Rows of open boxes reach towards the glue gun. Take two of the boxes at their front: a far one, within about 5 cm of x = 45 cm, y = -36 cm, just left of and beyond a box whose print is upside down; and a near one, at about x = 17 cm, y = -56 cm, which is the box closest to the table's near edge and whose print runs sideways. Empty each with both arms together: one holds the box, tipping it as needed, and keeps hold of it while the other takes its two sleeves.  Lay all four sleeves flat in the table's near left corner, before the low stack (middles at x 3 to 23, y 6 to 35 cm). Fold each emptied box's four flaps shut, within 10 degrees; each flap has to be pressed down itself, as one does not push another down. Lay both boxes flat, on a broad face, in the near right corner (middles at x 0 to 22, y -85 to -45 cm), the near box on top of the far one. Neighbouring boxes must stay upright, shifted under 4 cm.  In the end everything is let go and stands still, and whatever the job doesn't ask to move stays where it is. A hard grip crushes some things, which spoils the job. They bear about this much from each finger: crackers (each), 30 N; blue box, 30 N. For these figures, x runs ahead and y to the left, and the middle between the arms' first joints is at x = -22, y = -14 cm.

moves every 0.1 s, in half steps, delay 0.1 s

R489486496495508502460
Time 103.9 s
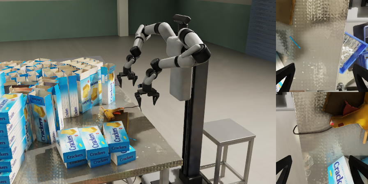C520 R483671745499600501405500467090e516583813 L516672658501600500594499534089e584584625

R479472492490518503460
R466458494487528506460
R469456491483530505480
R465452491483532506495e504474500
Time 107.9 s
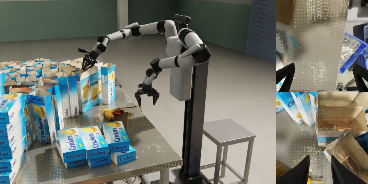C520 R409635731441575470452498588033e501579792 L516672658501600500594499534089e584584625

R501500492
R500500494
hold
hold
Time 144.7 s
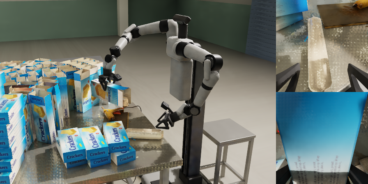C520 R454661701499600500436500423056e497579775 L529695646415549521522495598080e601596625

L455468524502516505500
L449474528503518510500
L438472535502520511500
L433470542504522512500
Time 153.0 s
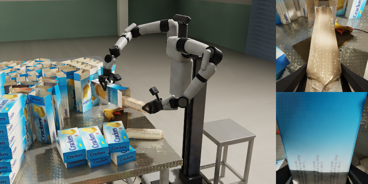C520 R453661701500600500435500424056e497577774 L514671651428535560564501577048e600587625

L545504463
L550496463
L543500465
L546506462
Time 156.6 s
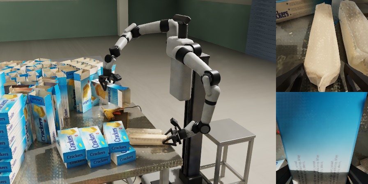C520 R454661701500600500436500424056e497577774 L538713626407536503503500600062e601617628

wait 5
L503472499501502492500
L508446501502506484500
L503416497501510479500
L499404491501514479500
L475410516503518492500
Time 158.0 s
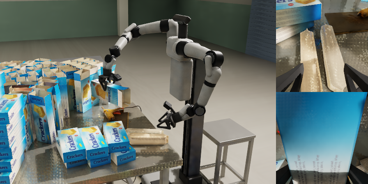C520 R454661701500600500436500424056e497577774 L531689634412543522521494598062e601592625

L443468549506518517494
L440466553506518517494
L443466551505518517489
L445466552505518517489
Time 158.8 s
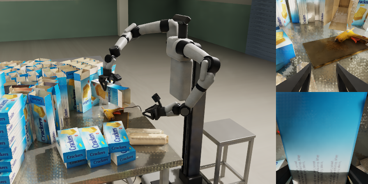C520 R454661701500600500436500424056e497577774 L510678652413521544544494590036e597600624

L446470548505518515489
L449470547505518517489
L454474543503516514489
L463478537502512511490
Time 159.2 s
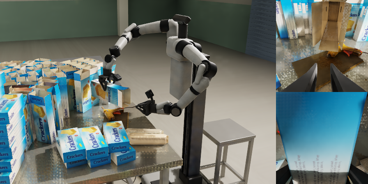C520 R454661701500600500436500424056e497577774 L498672663417508556556496583016e593606624

L468482529501510509492
L481490516500508504494
L484492513500506504495
L484492513500506504500
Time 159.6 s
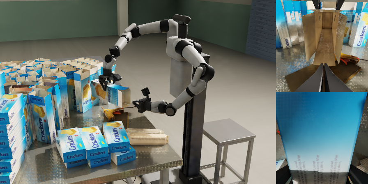C520 R454661701500600500436500424056e497577774 L494669667420504560560498580001e591610625

L482490515500506504500
L487492512500504504500
L489494507
L491494507499504502500
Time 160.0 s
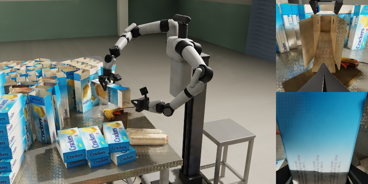C520 R454661701500600500436500424056e497577774 L491668669421501562562499579000e589612625

L491494507
L489494507499504504500
L489494507
L493496506
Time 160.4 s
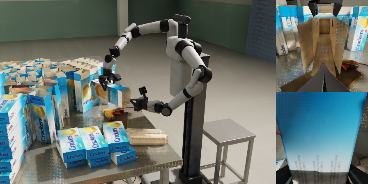C520 R454661701500600500436500424056e497577774 L490667670423500563563499577000e589613625

L499496504
hold
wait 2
L496526505
L493558508499502497500
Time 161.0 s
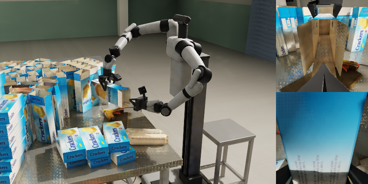C520 R454661701500600500436500424056e497577774 L489667671423499564564500577000e588614626

L494574511
L498574516501504498500
L491568520
L482566521
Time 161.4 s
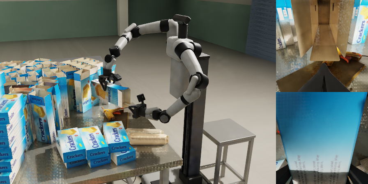C520 R454661701500600500436500424056e497577774 L487681672424502565565501576000e585624629

L488544521
L481510527
L469484533
L466442528
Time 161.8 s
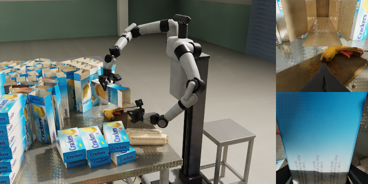C520 R454661701500600500436500424056e497577774 L484689675424502565565500576000e582631633

L472402524
L477410517
L474440507
L479470516
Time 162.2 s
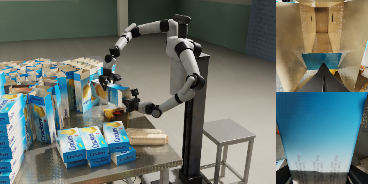C520 R454661701500600500436500424056e497577774 L477672681425500566566501575000e580624630

L482488519
L487500512
L490500509
L514502486
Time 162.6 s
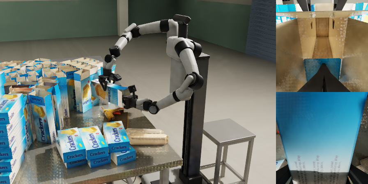C520 R453661701500600500435500424056e497577774 L475669684425500566566501575000e579623629

L534502470
L553476454
L565452451
L553416460
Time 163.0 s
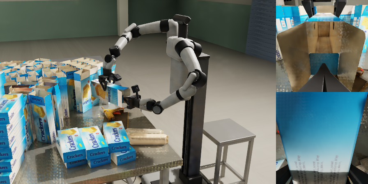C520 R453661701500600500435500424056e497577774 L483665677424500565565500576000e584614626

L534394466
L508400490
L489422507
L474470524
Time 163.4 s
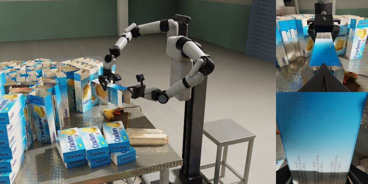C520 R453661701500600500435500424056e497577774 L485646674424501566566501576000e589601623

L467504532
L472546524
L484566515
L489576507
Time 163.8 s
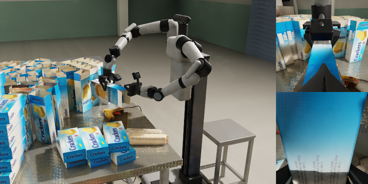C520 R453661701500600500435500424056e497577774 L481649679425501566566501575000e586604624

L482564515
L473554522
L474532524
L476518523
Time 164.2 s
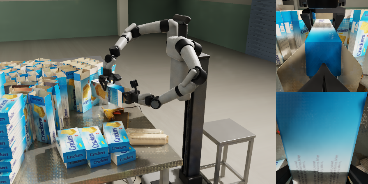C520 R453661701500600500435500424056e497577774 L477661682425501566566501575000e582615626

L483506511
L488502504
L512500485
L533500469
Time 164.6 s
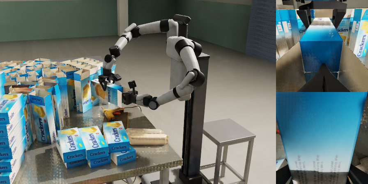C520 R453661701499600500435500424056e497577774 L475663684425500566566501575000e580618627

L542500445
L539502434
L527502450
L507496445
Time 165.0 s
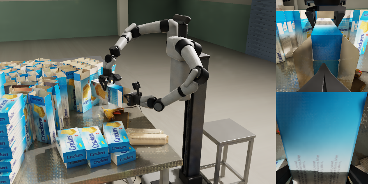C520 R453661701500600500436500424056e497577774 L481662675425500566566501575000e584613626

L495492434
L470494438
L449500453
L456498480
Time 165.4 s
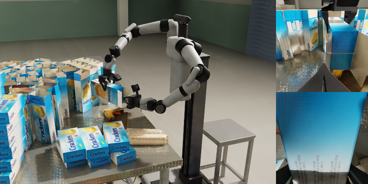C520 R453661701500600500436500424056e497577774 L478661663424501565565501576000e585611625

L469494521
L476502542
L496500552
L520500556
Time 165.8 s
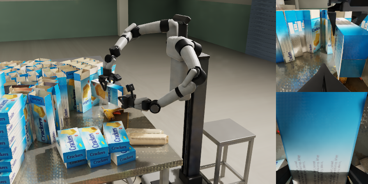C520 R453661701500600500436500424056e497577774 L472660667424500565565501576000e581615626

L532502559
L531504548
L523504553
L516504561
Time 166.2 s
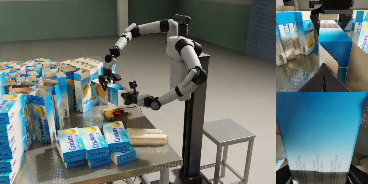C520 R453661701500600500436500424056e497577774 L476660677424500565565501576000e582615626

L500506551
L488502538e495526509
L487500523e498520506
L492500510
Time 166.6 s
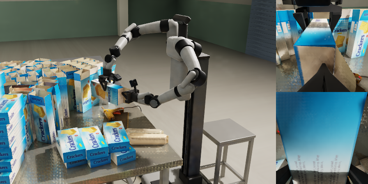C520 R453661701500600500435500424056e497577774 L476661686424501566566501576000e582617627

L517500489
L538500473
L558500464
L568506461
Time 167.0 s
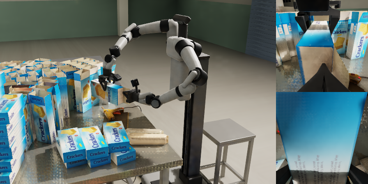C520 R453661701500600500435500424056e497577774 L480660683424500565565502576000e584615626

L553508479
L545508493
L548502503
L547504534
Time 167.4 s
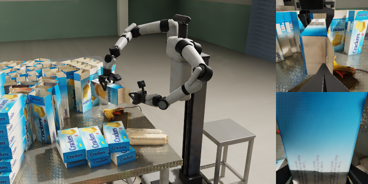C520 R453661701500600500435500424056e497577774 L489660679424500566566502576000e589610625

L534508553
L519502547
L485500529
L458502516
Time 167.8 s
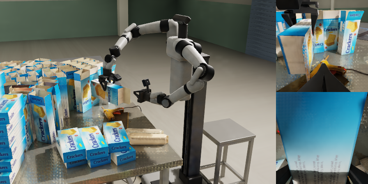C520 R453661701500600500435500424056e497577774 L495661687425501566566501575000e590610625

L443498492
L437494462
L439498452
L440502467
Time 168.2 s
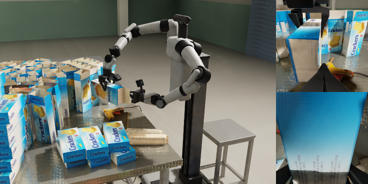C520 R453661701500600500435500424056e497577774 L485661684424501565565500576000e586614626

L438498483
L450496503
L461496513
L479498516
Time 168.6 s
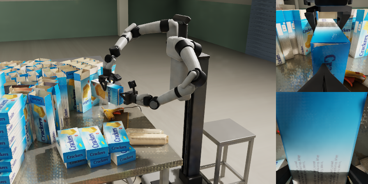C520 R453661701500600500435500424056e497577774 L474661681424501565565501576000e582617627

L489498507
R503500497 L514498486
R503500497 L535498468
R503500497 L551508461
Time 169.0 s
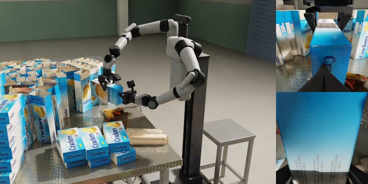C520 R453661701500600500435500424056e497577774 L474660679424500565565501576000e582618627

L550522469
L545524482
L530516494
L525514494
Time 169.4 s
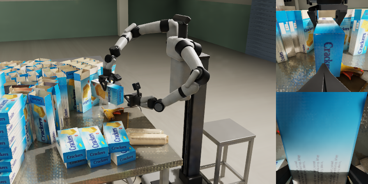C520 R453661701500600500435500424056e497577773 L481663674424500565565501576000e586614626

L524510492
L526514493
L524514494
L520512497
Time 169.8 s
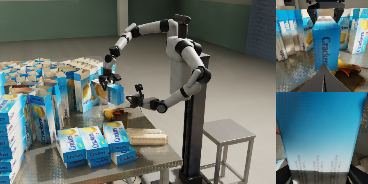C520 R453661701500600500436500424056e497577773 L485663673424500565565502576000e587614625

L518512496
L517512495
L517512495
L517512495
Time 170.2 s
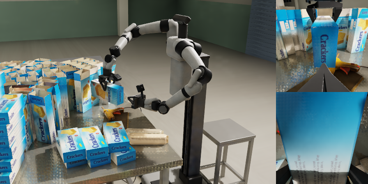C520 R453661701500600500436500424056e497577773 L487664672424499565565501576000e588613625

L516510497
L511510498
L509508499
L506508500
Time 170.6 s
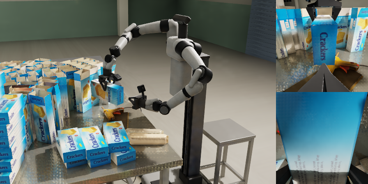C520 R453661701500600500436500424056e497577773 L488665671424500565565501576000e589613625

L508508501
L506506500
L504504501
L502502501
hold
R516504525499506502500
R531508548499514504500
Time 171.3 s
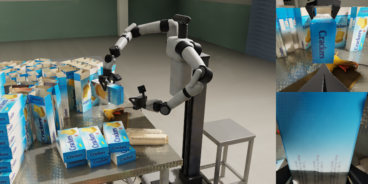C520 R454661701500600500436499424056e498577775 L489666671424500565565501576000e589613625

R534510570500520504500
R525504571500520506500
R526502567499520508500
R516502542500512506500
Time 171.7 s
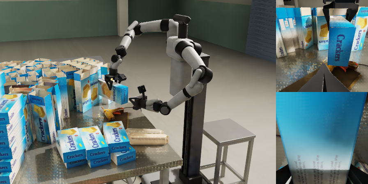C520 R463664712498600499428497431056e501573784 L489666671424500565565501576000e589613625

R518502543500512504500
R524502551498516506500
R534506570500520506500
R516504549500514504500
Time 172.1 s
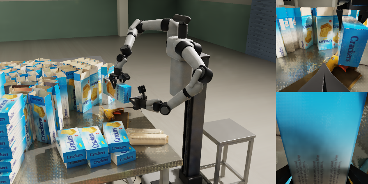C520 R469665721495600498422495437056e505571791 L489666671424500565565501576000e589613625

R516500544500514506500
R526502550499516508500
R538508570500520504500
R519504547500514504500
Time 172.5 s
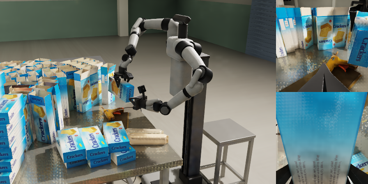C520 R475667731492600498417492445056e511569798 L489666671424500565565501576000e589613625

R513500545500512506500
R525502554499516508500
R538508571500520506500
R519504547500514504500
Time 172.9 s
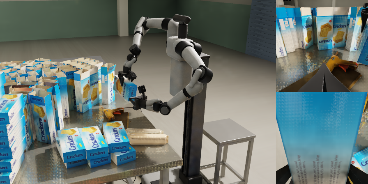C520 R481668741489599498412489453056e516568804 L489666671424500565565501576000e589613625

R516502544500514504500
R523502553501516509500
R538508571502520505500
R521504548500512504500
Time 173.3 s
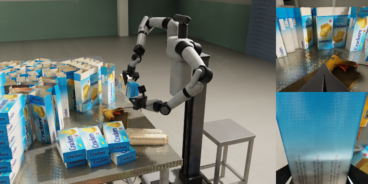C520 R488670750487599499409487461056e524566810 L489666671424500565565501576000e589613625

R504500548500510506500
R503502561499510508500
R506506570499512508500
R490502569498506510500
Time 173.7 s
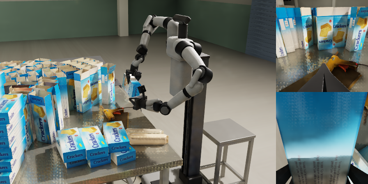C520 R491672762485599500406485469056e533565815 L489666671424500565565501576000e589613625

R475500568498502510500
R469502578501504509500
R479500552502502507500
R483502547500500504500
